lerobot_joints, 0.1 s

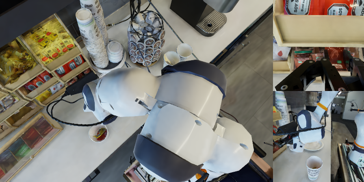R joints 28 15 -10 -134 -146 143 -17, 617 140 107, 90 -8 -43, -9 -100 1, 31. Camera 176 153 882, 23 -21 -95, -68 -74 0
{"j1.pos": 27.7, "j2.pos": 15.5, "j3.pos": -10.0, "j4.pos": -134.0, "j5.pos": -145.6, "j6.pos": 142.9, "j7.pos": -17.1, "grip.pos": 36}

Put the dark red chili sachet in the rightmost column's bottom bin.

{"j1.pos": 28.2, "j2.pos": 22.1, "j3.pos": -8.8, "j4.pos": -131.3, "j5.pos": -148.4, "j6.pos": 131.7, "j7.pos": -12.2, "grip.pos": 0}
